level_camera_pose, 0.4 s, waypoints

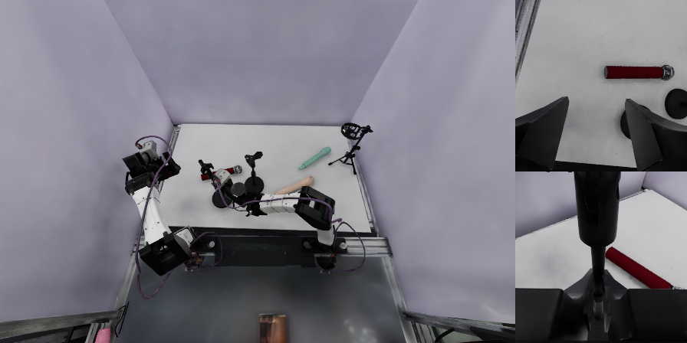R -208 783 407, -81 8 59, 59 -3 81, 11. L -396 736 453, 1 60 80, 94 -28 19, 66. Camera 978, -1 86 51, 100 1 0
R448696352419508559559497581011 L401684363501560580594472519066

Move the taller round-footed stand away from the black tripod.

R435694359466501594594498534000 L401684363501560580594472519067
